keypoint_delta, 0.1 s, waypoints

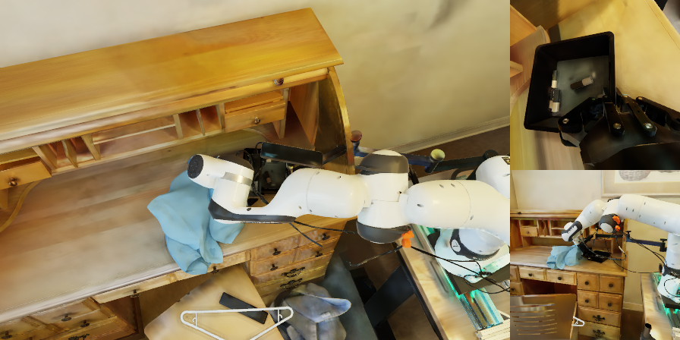R 17 1207 674, 53 82 23, -2 28 -96, 15. Camera 1411, 0 85 53, 100 0 0

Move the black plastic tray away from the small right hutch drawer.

R523489472498500501501497510
